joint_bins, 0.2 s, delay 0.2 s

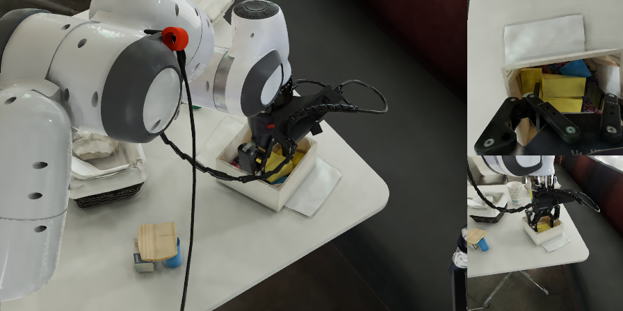R joints -26 37 -12 -107 -4 142 -74, 482 -401 32, -12 -10 -99, -65 76 0, 72. Camera -386 -210 1163, 62 -8 -78, -13 -99 0

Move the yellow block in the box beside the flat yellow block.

128 128 128 128 128 128 128 93
